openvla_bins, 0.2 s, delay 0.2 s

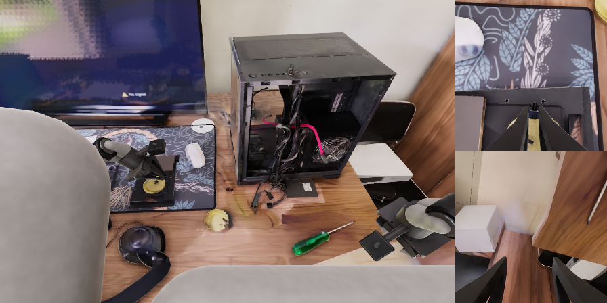R 379 199 508, 20 63 75, -41 -64 65, 42. L -206 77 702, 62 52 59, 8 71 -70, 9. Base. Camera 616, 0 -70 -71

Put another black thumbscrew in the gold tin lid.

128 128 128 128 128 128 118 124 133 130 128 129 128 3 128 128 128
